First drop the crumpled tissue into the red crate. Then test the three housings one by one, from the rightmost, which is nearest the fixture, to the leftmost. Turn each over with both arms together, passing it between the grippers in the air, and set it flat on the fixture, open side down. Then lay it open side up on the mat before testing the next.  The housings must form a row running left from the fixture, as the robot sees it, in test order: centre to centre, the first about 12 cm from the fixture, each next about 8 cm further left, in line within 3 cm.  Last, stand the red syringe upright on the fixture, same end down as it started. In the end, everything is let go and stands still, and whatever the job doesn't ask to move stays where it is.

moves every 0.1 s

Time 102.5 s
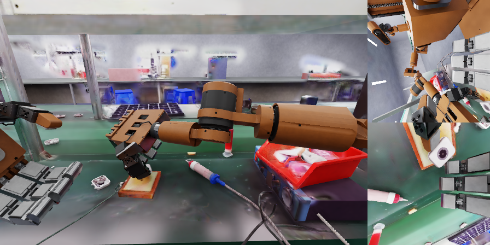C520 R469579364541590511505510401037e585525307 L439536319592463484523581446068e332516262 E500521

hold
hold
hold
R500500500500500500525
R500501500500500500525
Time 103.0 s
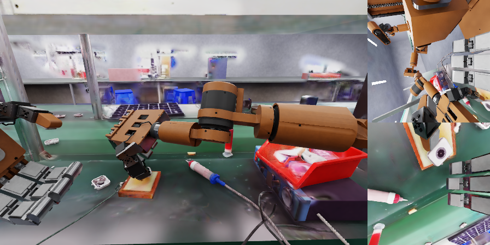C520 R469579364541590511505510401059e585525307 L439536319592463484523581446068e332516262 E500521

R500501500500500500506
hold
hold
hold
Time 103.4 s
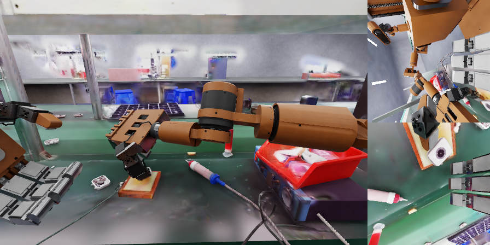C520 R469579364541590511505510401061e585525307 L439536319592463484523581446068e332516262 E500521

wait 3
R501497499501501499500
R502493497502502499500
R502491497501502499500
R502491498501503498500
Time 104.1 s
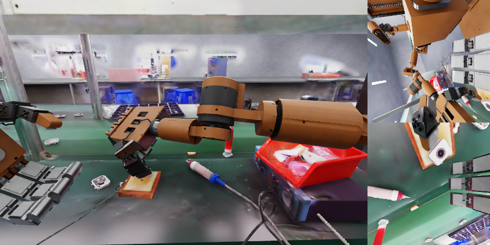C520 R470576363543589512502512401061e584523306 L439536319592463484523581446068e332516262 E500521

R502492496501503499500
R503491497502503499500e499500500
R502495499e500503502
hold
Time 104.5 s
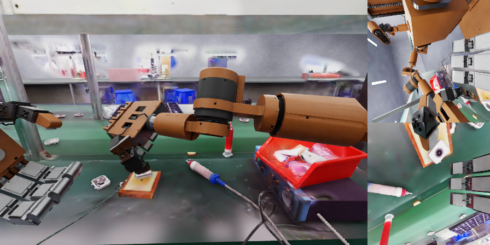C520 R470572362544589513499515401061e583522305 L439536319592463484523581446068e332516262 E500521

hold
hold
hold
R500507501499500500500e499504502
R499520504498501499500e496510504
